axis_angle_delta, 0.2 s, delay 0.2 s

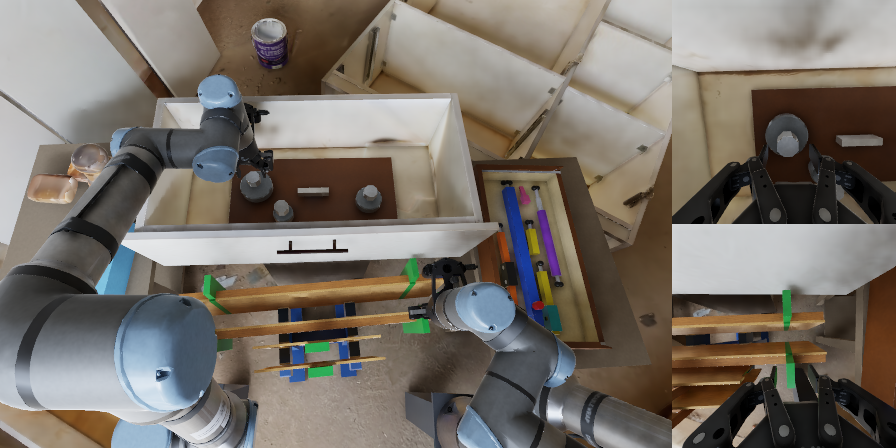R 266 -231 641, 10 1 -99, 13 -99 0, 52. L 610 234 650, 0 0 -100, 4 -100 0, 66. Camera 148 6 1476, 37 -1 -93, 4 -100 2

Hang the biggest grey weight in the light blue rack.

right gripper: 5.2
left position: -0.1 0.0 -2.2; rotation: 0.00 0.96 0.27 0.2; gripper: 6.6
